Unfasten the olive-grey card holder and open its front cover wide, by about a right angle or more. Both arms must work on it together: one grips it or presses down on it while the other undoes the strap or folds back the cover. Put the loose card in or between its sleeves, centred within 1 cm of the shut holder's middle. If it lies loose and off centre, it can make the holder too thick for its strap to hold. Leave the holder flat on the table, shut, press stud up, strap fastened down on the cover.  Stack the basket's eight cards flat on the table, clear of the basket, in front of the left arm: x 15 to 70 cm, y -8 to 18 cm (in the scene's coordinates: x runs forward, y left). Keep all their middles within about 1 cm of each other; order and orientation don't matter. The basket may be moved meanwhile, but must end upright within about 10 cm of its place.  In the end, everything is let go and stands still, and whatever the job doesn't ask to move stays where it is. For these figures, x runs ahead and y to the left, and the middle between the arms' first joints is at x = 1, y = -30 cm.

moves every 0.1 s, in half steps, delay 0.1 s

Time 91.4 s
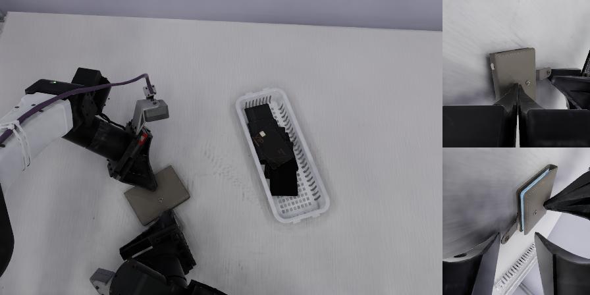C567 R479684293467566568469425558051 L472683311575563480536435433000

R491458513 L480552505505506512500
R491450515504502506500 L476560505507506514500
R489446515506502506500 L476564505507508516500
R485442519509502510500 L476562505507508516500
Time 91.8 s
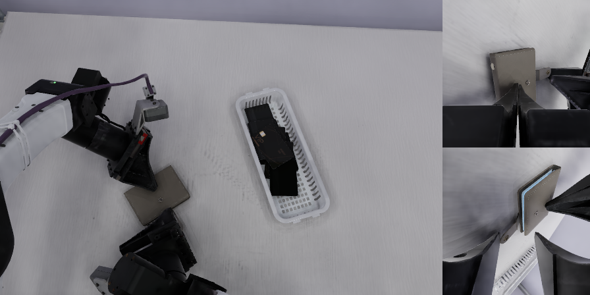C567 R479684293468569565467428560051 L472684311576562480536435434000

R481438523511502511500 L476562505507508516500
R475434525511502513500 L476562505507508516500
R472434530513502513500 L476560505507508516500
R468434534515502515500 L476562505507508516500
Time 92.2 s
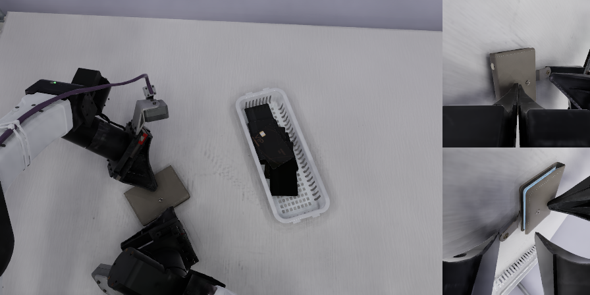C567 R480684293470571563465430562051 L472684311576562480536435434000

R466438534515502515500 L476562505507508516500
R470442530515502515500 L476562505507508516500
R471442524515500515500 L476560505507508516500
R473442519517500515500 L476562505507508516500
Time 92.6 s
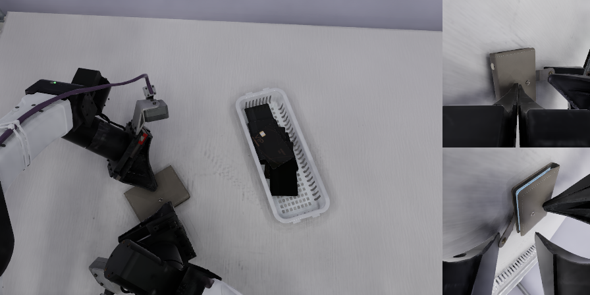C567 R479683295470572563465430563051 L472684311576562480536435434000

R473440519517500515500 L476560505507508516500
R473440519517500515500 L476560505507508516500
R473440519517500515500 L476562505507508516500
R475442519515502517500 L476562505507508516500
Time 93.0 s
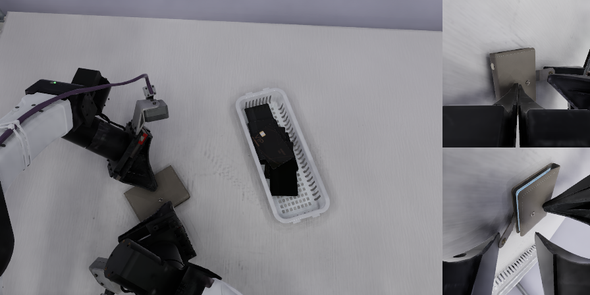C567 R479683296470572563465430562051 L472684311576562480536435434000

R477444517515502517500 L476562505507508516500
R481450515513504513500 L476560505507508516500
R488460509509502510500 L476562505507508516500
R494468506506502508500 L476562505507508516500
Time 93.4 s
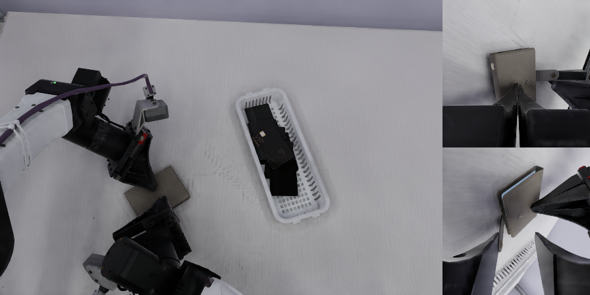C567 R477680298467568566468426560051 L472684311576562480536435434000

R498478504504502506500 L476562505507508516500
R500490500 L476562505507508516500
R502504498 L476562505507508516500
R504514496 L476560505507508516500
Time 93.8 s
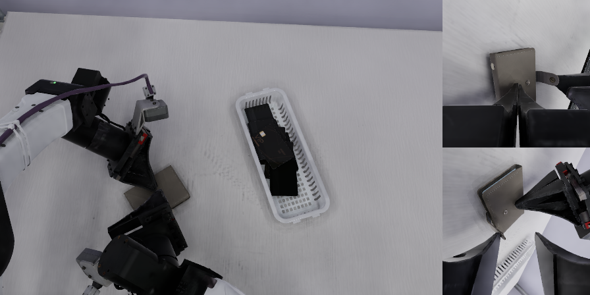C567 R475674299465564569472423557051 L472684311576562480536435434000

R506516496 L476560505507508516500
R506516496 L476562505507508516500
R506516496 L476562505507508516500
R506516496 L476562505507508516500
R506516496 L476562505507508516500
R506516496 L476560505507508516500
R506516496 L476562505507508516500
R506514496 L476562505507508516500
R506514496 L476562505507508516500
R504514496 L476562505507508516500
R504514496 L476560505507508516500
R504512498 L476560505507508516500
R502512498 L476562505507508516500
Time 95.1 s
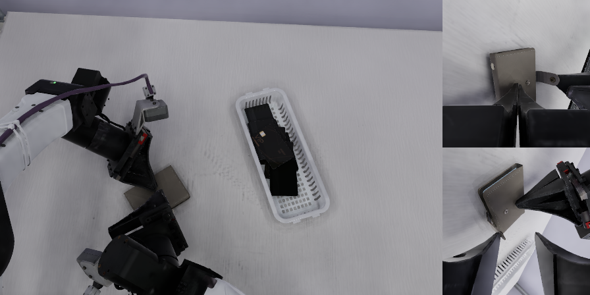C567 R476675299466564569471423557051 L472684311576562480536435434000

R502510498 L476562505507508516500
R502510498 L476562505507508516500
R502504498 L476562505507508516500
L476560505507508516500
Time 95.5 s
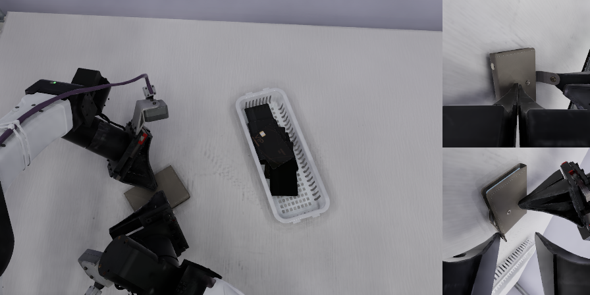C567 R476676299466565568471424558051 L472684311576562480536435434000

L476562505507508516500
L476560505507508516500
L476562505507508516500
L476562505507508516500
R491498515500484502500 L476560505507508516500
R483498529500468502500 L476562505507508516500
R478498531500470502500 L476560505507508516500
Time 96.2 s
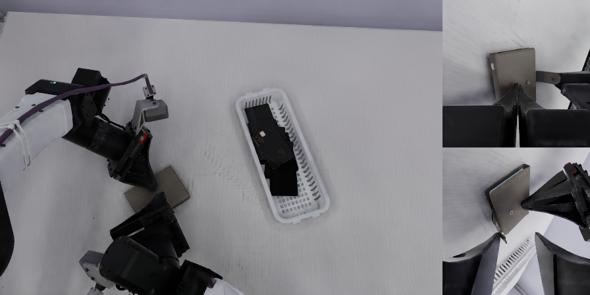C567 R476677298465566567468425558051 L472684311576562480536435434000

R474490539502478504500 L476560505507508516500
R464486534506486508489 L476560505507508516500
R460488532506490508489 L478560505507508516500
R458486536507494510484 L478560505507508516500
